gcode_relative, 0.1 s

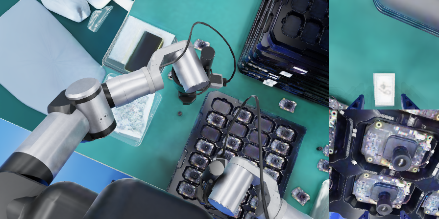R 137 -187 45, -17 -4 -99, 27 -96 0, 29. L 436 24 26, 5 -9 -99, -92 -40 0, 36. Camera 177 -6 1002, 17 7 -98, 40 -92 0

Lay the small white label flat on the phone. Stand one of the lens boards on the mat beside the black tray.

T1 G91 G1 X0.5 Y-0.9 Z-2.9 A-0.1 B0.0 C0.1 S28.5
T2 G91 G1 X-0.2 Y0.1 Z-2.6 A0.0 B0.0 C0.0 S35.1
